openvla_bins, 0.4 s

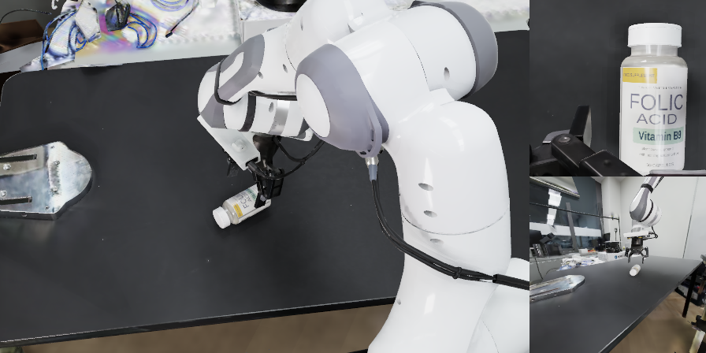R -37 28 1375, -21 74 64, -58 -62 52, 87. Camera 1156, 0 -63 -78

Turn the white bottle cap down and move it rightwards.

127 147 150 129 128 129 254
